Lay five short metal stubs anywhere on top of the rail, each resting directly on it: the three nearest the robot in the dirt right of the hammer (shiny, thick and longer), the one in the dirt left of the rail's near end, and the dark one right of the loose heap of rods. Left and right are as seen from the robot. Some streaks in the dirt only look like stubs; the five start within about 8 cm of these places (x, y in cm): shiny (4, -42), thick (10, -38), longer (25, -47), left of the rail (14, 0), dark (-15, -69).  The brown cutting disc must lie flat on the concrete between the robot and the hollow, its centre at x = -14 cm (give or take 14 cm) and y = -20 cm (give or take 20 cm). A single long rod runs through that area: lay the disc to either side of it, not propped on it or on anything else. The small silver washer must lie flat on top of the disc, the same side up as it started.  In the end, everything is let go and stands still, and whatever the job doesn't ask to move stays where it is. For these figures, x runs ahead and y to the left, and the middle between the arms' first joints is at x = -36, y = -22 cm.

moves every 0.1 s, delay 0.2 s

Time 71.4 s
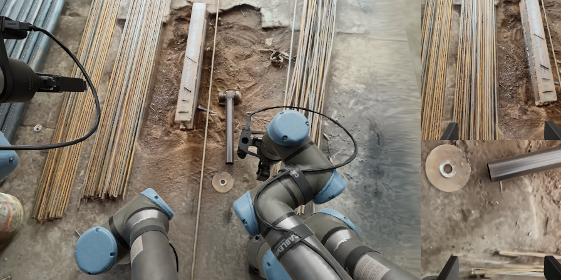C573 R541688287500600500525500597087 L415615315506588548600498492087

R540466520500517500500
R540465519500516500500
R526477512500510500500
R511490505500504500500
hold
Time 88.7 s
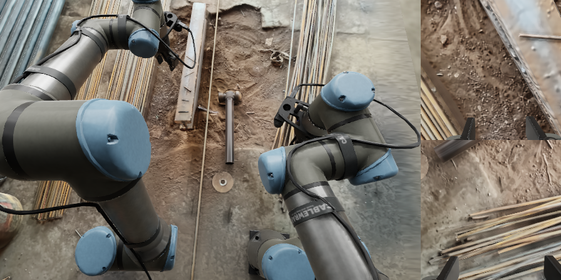C573 R560671296500600500551500586087 L444694384500600500587500451056

L352519474500444500500
L351519460500442500500
L356519448500441500500
L363518436500442500500
L374517428500444500500
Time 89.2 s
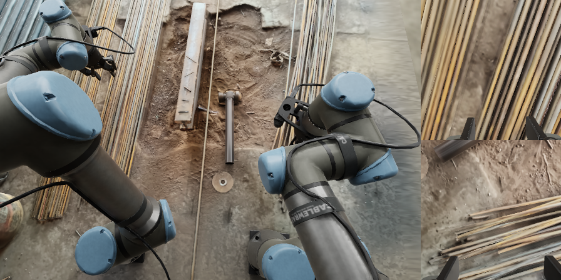C573 R560671296500600500551500586087 L379703374500600500594500535056

L390516423500448500500
L406515423500452500500
L424513428500458500500
L441510438500466500500
L458507452500475500500
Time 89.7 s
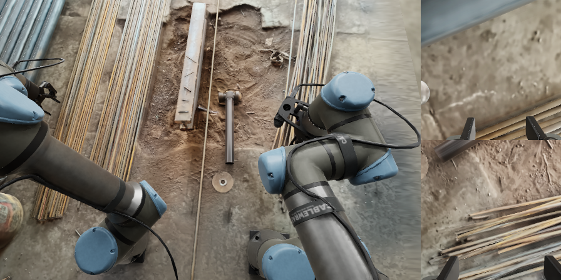C573 R560671296500600500551500586087 L327710341500600500537500593056

L475505469500485500500
L490502486500493500500
L498501496
hold
hold
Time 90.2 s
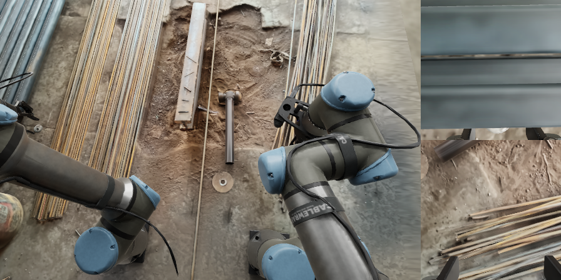C573 R560671296500600500551500586087 L312713325500600500507500600056

hold
L500501500500500500486
L501501500500500500486
L502502499500500500487
L503503499
L501502500
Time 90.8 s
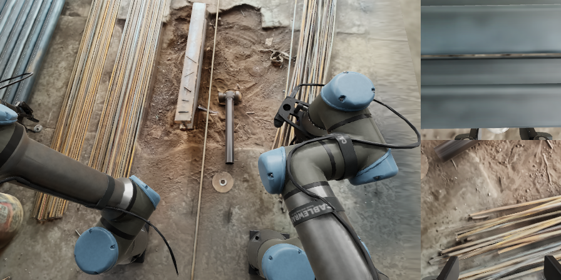C573 R560671296500600500551500586087 L313713325500600500507500600042

L501501500
L501502500
L502503500
L501502500
L502503500
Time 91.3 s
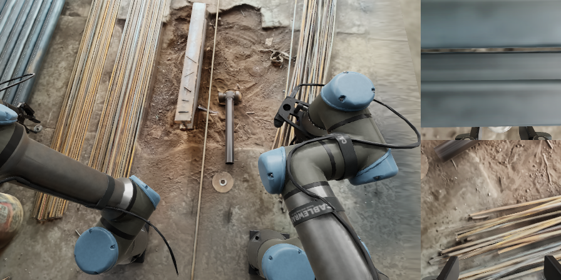C573 R560671296500600500551500586087 L313714324500600500507500600042

L501503500
L501503500
L501504500
L501504500
L501504500
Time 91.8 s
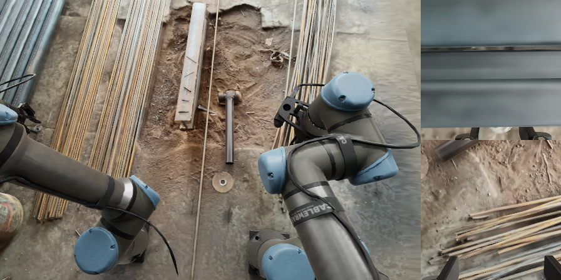C573 R560671296500600500551500586087 L314715324500600500507500600042

L501504500
L501504501
L501503501
L501503501
L500502500
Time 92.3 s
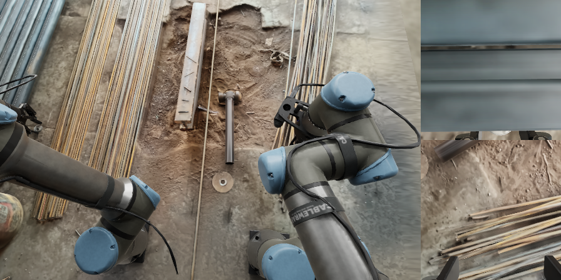C573 R560671296500600500551500586087 L314716324500600500507500600042

L500503500
L501503500
L501503500
L501503500
L500503500
L500503500
L500503500
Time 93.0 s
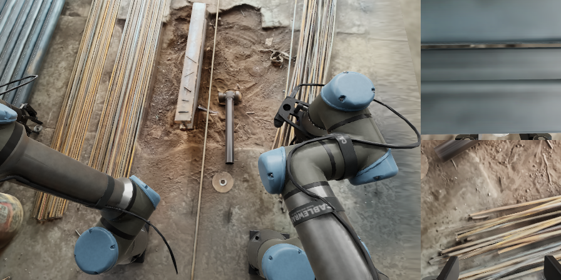C573 R560671296500600500551500586087 L314716324500600500507500600042

L500503500
L500500500
hold
L500499500
hold
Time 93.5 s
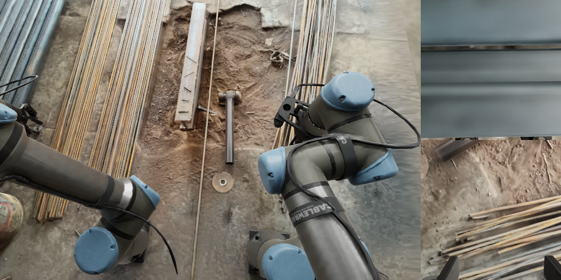C573 R560671296500600500551500586087 L314717324500600500507500600043

hold
hold
hold
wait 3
L500500500500500500460
L500500500500500500460
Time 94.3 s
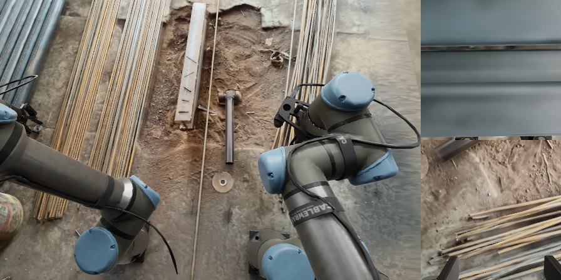C573 R560671296500600500551500586087 L314716324500600500507500600042

L500500500500500500460
L500500500500500500467
L500500500500500500467
L500500500500500500467
hold
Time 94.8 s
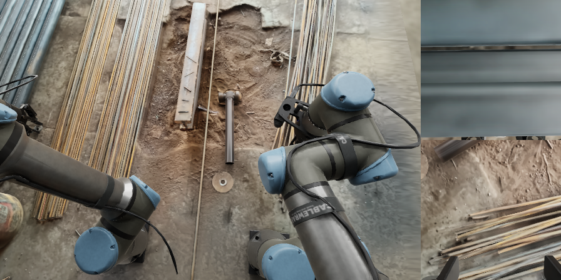C573 R560671296500600500551500586087 L314716324500600500507500600033

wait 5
L500498500
L501495500
L502486499500505500490
L502479498500510501490
L507467494500517501490
L511459490500520501490
L521453483500523500490
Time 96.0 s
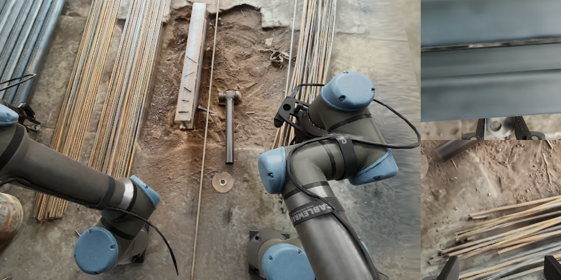C573 R560671296500600500551500586087 L314712324500600500515500599033

L526453478500523500490
L532455473500523500490
L533457471500522500490
L535460470500522500490
L536462469500523500490
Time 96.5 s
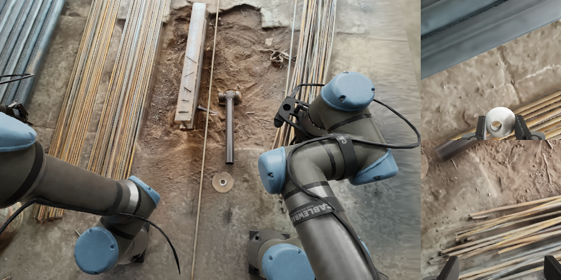C573 R560671296500600500551500586087 L325691315500600500548500587033

L537463468500523500490
L537463468500523500490
L524477480500514500490
L511491491500506500490
hold
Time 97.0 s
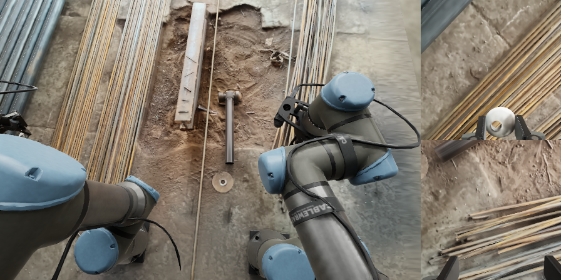C573 R560671296500600500551500586087 L341674301500600500576500565033

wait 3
L502501502
L509502509500502500490
L520506518500504500490
L533510528500506500490
L545513534500507500490
